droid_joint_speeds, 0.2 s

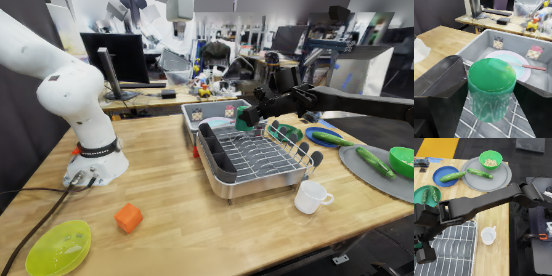R joints 21 140 131 -22 -7 -3, 626 261 214, 75 42 -51, 48 -88 -2, 59. Camera 113 576 493, 79 -25 -56, -29 -96 2

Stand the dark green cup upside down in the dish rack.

[0.18, 0.48, 0.01, 0.80, -0.08, -0.04, 0.44]
